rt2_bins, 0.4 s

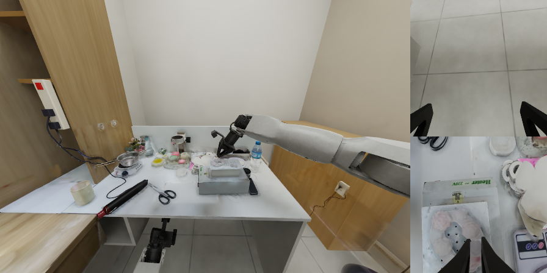R 703 -16 187, 3 53 -85, 100 -7 0, 11. L 598 294 -266, 77 8 -63, -1 -99 -14, 89. Base. Camera 145 57 494, 94 0 -34, 0 -100 -1

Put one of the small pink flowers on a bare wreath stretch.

0 130 128 125 128 127 128 255 128 128 128 128 128 128 2 128 128 128
